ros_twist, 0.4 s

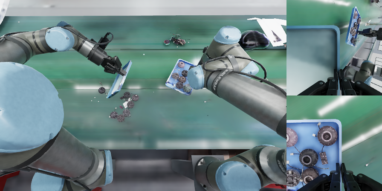R 458 -292 99, 0 0 -100, -47 -88 0, 6. L 456 100 176, -28 -77 -57, -6 -58 81, 6. Camera 76 1 759, 40 0 -91, 0 -100 0

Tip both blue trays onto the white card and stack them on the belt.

right_twist: {linear: {x: 0.000, y: 0.000, z: 0.000}, angular: {x: 0.00, y: 0.00, z: 0.00}}
right_gripper: {position: 0.000}
left_twist: {linear: {x: 0.157, y: 0.014, z: -0.093}, angular: {x: 0.93, y: -0.23, z: 0.19}}
left_gripper: {position: 0.000}
